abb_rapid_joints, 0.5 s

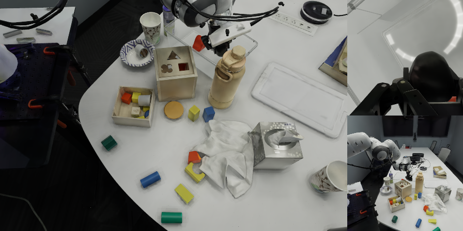R joints -3 71 18 -72 -34 154 -74, 761 163 71, 26 7 -96, -94 -22 -26, 52. Camera 538 -476 745, 2 45 -89, 100 -5 0
MoveAbsJ [-3.0,71.1,18.5,-71.9,-34.1,154.0,-74.1], vmax, fine, tool0;
g_MoveTo 51.9;

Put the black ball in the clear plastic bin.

MoveAbsJ [-1.3,77.9,17.0,-64.5,-34.9,156.3,-74.7], vmax, fine, tool0;
g_MoveTo 12.1;
